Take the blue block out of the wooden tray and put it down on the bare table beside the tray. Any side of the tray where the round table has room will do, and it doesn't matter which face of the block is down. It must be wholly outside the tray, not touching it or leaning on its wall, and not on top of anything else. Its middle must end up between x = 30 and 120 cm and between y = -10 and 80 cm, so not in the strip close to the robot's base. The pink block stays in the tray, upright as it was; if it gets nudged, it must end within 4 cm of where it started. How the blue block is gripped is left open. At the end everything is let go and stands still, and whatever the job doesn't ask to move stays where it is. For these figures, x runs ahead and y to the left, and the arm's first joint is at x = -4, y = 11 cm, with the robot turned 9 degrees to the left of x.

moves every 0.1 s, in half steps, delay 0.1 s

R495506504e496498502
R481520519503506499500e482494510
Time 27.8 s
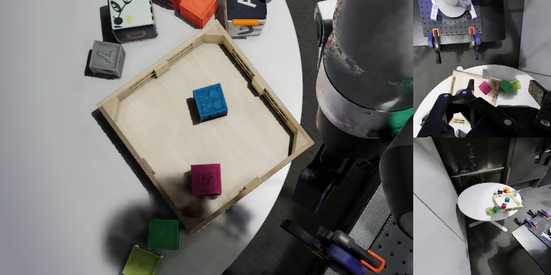C581 R534659264505596472437482425087e631595222

R462542540505512499500e463490522
R444566558508518495500e444486534
R435584570509522496500e429486544
R428600581512524496500e419488549
R430614586514526497500e412494554
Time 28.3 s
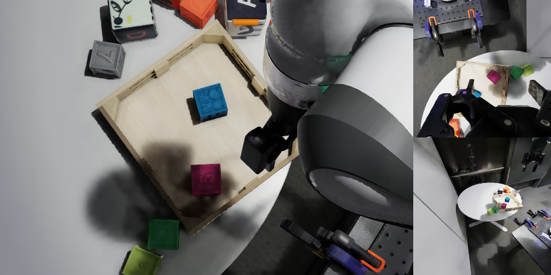C581 R522675277504597478425488434087e619593229

R430630586514526497500e404502559
R434640584515526498500e402510562
R443646580515524498500e401518564
R452646572514522499500e406528563
R463644562513522501500e413534560
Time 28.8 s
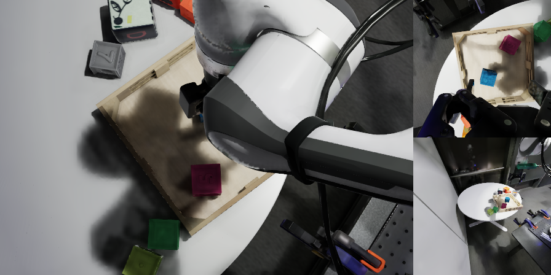C581 R506711298503599489412497453087e595595244

R472636551512520500500e420538555
R479626539511516502500e428542550
R486610531508514502500e439540543
R494590522508512502500e454536533
R496564514506508501500e468526523
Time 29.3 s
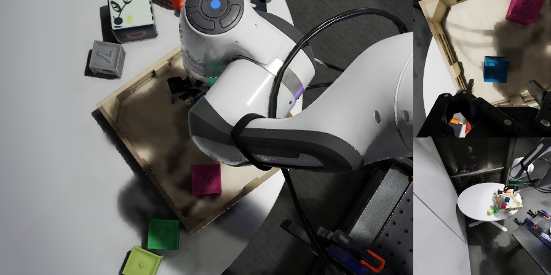C581 R500745309501600498405500468087e576604257

R496534507e483516513
R499510502e495504504
hold
hold
hold
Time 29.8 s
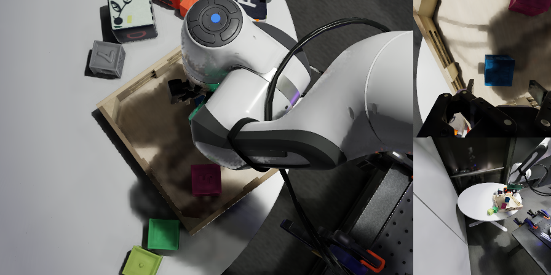C581 R500751311500600500404500470087e572608261

hold
R499518495
R495540490
R495554492
R496546500
R497530505
R498522503
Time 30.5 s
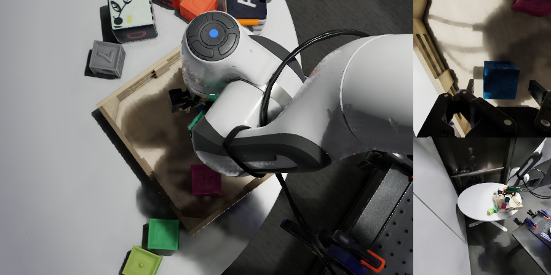C581 R500760309500600500404500470087e568612263

R498522503
R498518503
R496514502
R499516502
R499518502
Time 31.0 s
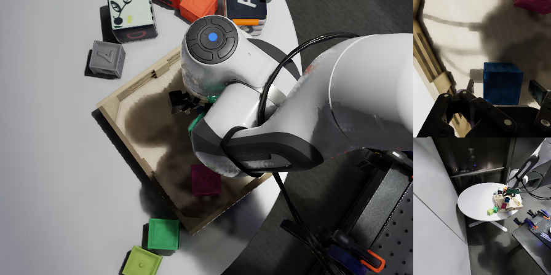C581 R500764309500600500404500470087e566614264

R498516503
R496508502500500500460
R499504502500500500460
R499504502500500500460
R499504502500500500460
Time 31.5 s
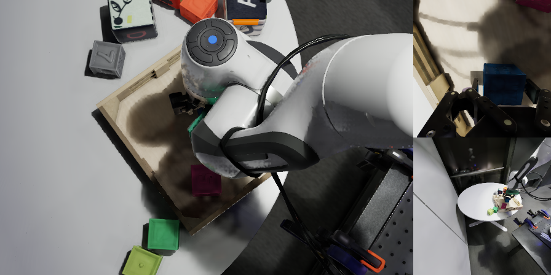C581 R499766309500600500404500470076e565616265

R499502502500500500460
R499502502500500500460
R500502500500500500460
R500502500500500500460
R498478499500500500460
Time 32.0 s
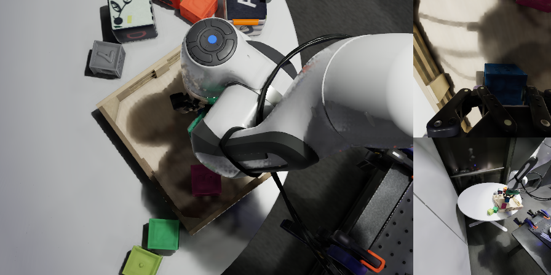C581 R499767309500600500404500470048e565615265

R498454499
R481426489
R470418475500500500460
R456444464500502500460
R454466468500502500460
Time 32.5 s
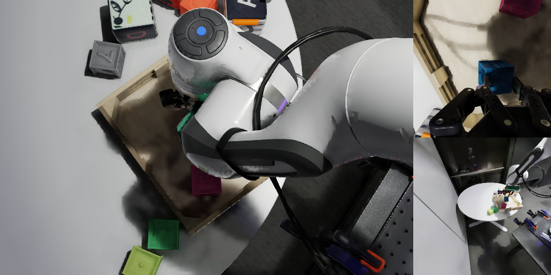C581 R494753306499600500404499471037e569610260

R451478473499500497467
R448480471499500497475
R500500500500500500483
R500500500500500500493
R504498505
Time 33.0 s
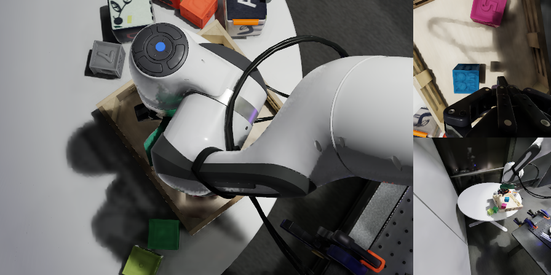C581 R484749300500600500404500471000e567610257

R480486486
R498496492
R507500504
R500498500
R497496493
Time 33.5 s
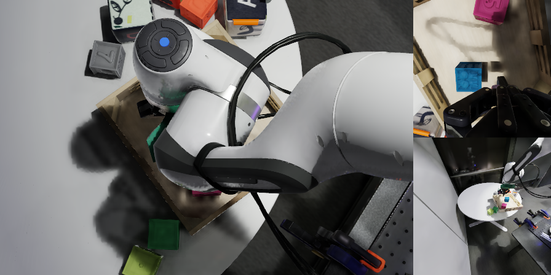C581 R485749301500600500404500471000e567610258

hold
hold
hold
hold
hold
R514500508500500500540
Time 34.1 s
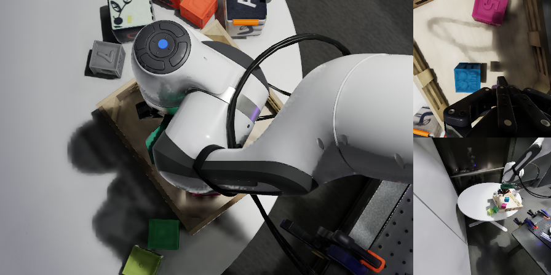C581 R485748301500600500404500471000e568610258

R529502517500500500540
R538502525500500500540
R532502521500500500540
R524502514500500500540
R512502507500500500540
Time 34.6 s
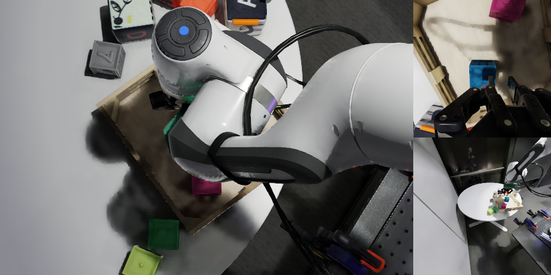C581 R492749305501600500404501471033e570609259

R512504507501500503540
R510506506499500502540
R514506508500500500533
R511504509500500500524
R508504507500500500515
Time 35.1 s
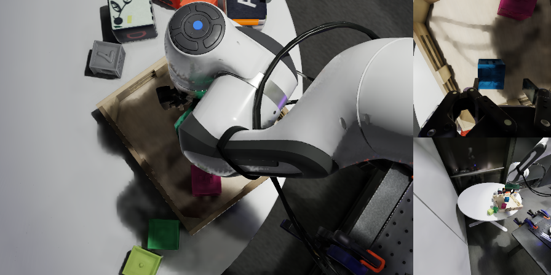C581 R496750307501600500404501471077e571608259

R512506507500500500506
R509504508
R504502505
hold
hold
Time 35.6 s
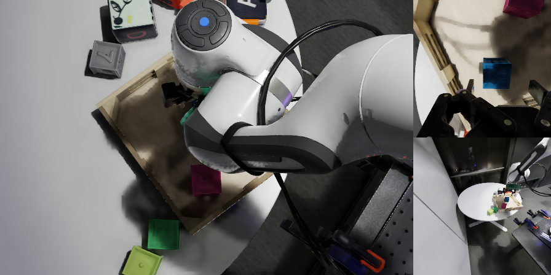C581 R498751309501600500404501471088e571609260

hold
R498522499
R498542496
R497538498
R496532500
R496522502
R500532500
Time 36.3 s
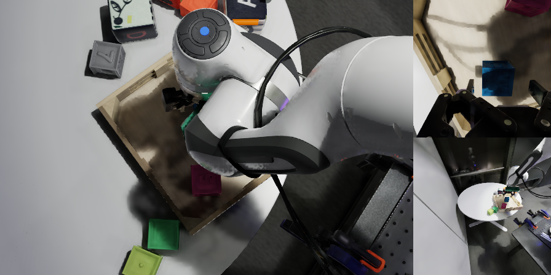C581 R498758308501600500404501471088e568611262

R496532502
R497520501
R497514501
R497514501
R497518501
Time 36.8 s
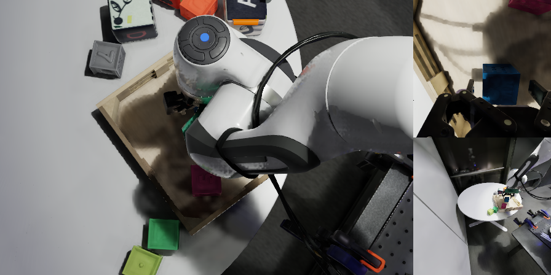C581 R498763308501600500404501471088e565614263

R497518501
R497516501
R497510501500500500460
R497504501500500500460
R497502501500500500460
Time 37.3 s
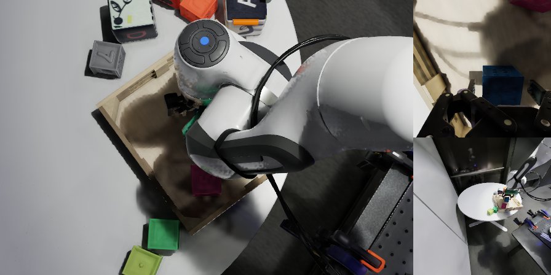C581 R498766308501600500404501471085e564616265

R498502499500500500460
R498502499500500500460
R500502500500500500460
R500502500500500500460
R500502500500500500460
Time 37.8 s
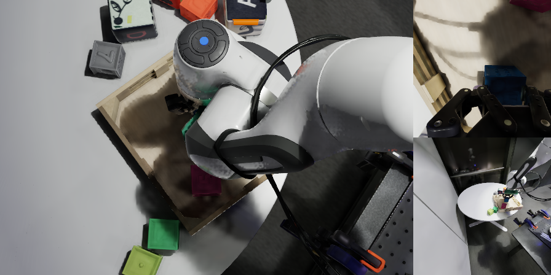C581 R497766308501600500404501471048e564616264

R498478499500500500460
R498454499
R484426488
R473418479
R457440470
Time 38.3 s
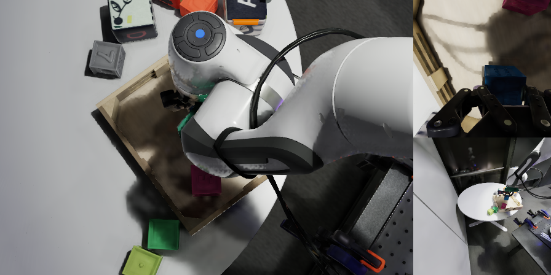C581 R495756307501600500404501471048e567612262

R455462471
R454478472
R450480470
R448484471
R446488470
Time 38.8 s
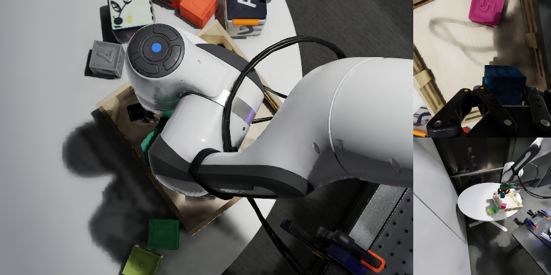C581 R482748299501600500404500471048e566611257

R448492471
R448494471
R446496470
R446496470
R446498470
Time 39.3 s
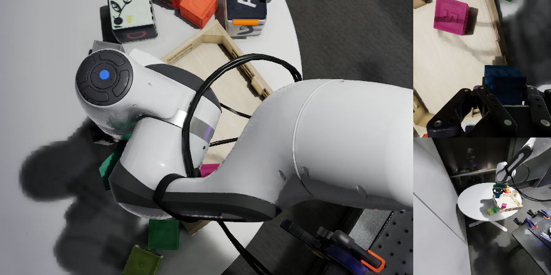C581 R468747290501600500404500471048e560615255

R445496472
R445500472
R446504470
R449512472
R448518474
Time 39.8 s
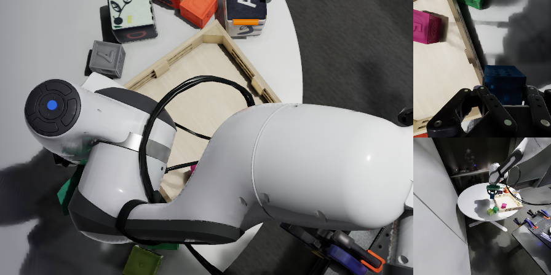C581 R453748281501600499404501471048e552623253

R455530478
R460538481
R479524492
R485522498
R491522499
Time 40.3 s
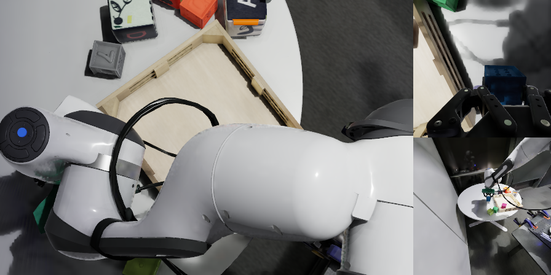C581 R444757276501600499404501471048e545633252

R490534497
R491524499
R496512502
R498506503
R499512502
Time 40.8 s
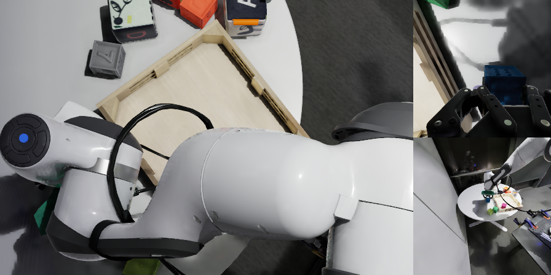C581 R443763275501600499404501471048e542637252

R496514502
R496508502
R498508503
R499508502
R499506502
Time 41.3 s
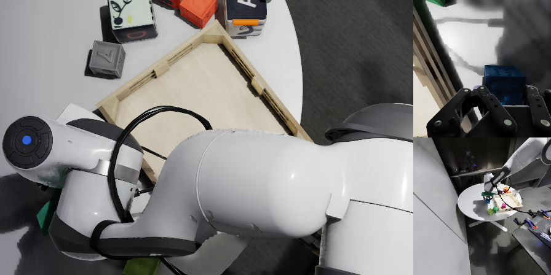C581 R443767275501600499404501471048e541639253

hold
hold
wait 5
R499502502500500500539
R501502503500500500539
R501502503500500500539
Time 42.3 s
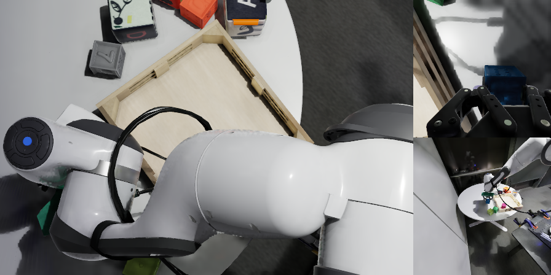C581 R442767275501600500404501471048e541640253

R500500500500500500532
R499480497500500500524
R502468497500500500515
R505440499500500500506
R505422499
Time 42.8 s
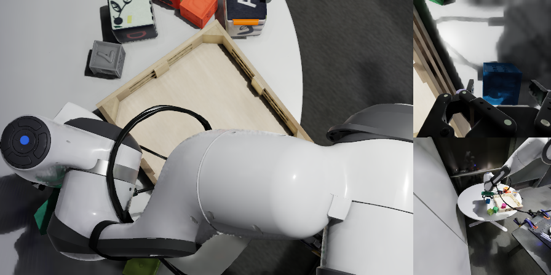C581 R442764276500600500404500471088e542637252

R505408499
R508406498
R507426497
R507444497
R504478498
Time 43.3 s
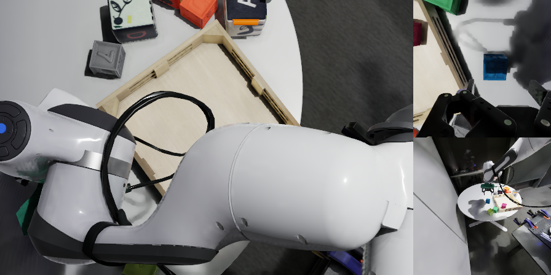C581 R442742276500600501404500471087e548627250

R503496499
R503504499
hold
hold
hold
hold
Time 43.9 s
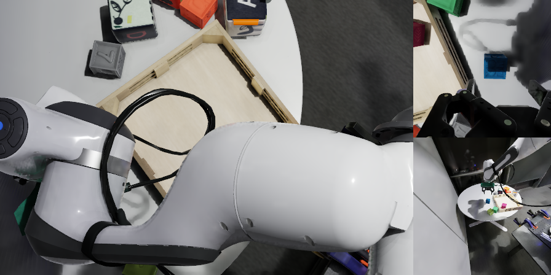C581 R442740276501600500404501471087e549625250

hold
hold
hold
hold
hold
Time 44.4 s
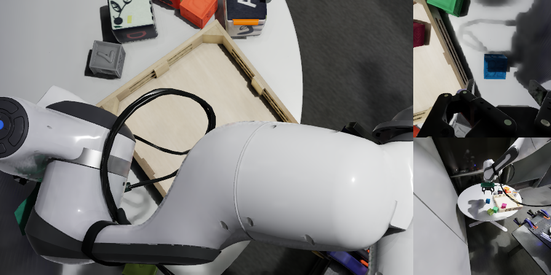C581 R442740275500600500404500471087e549625250

hold
hold
hold
hold
hold
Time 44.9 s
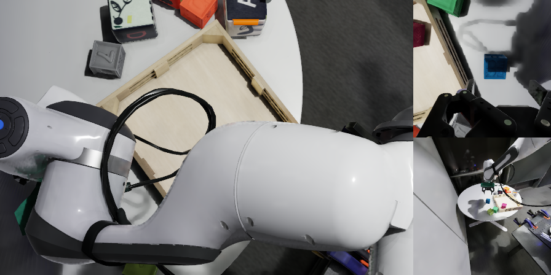C581 R443740275500600500404500471087e549625250

hold
hold
hold
hold
hold
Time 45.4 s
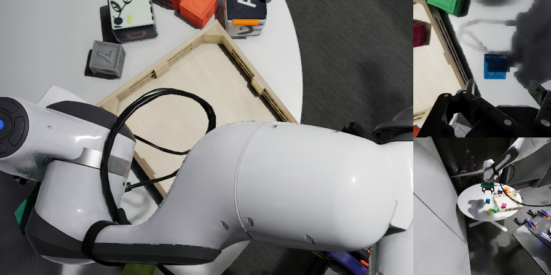C581 R443740275500600500404500471087e549625250

done
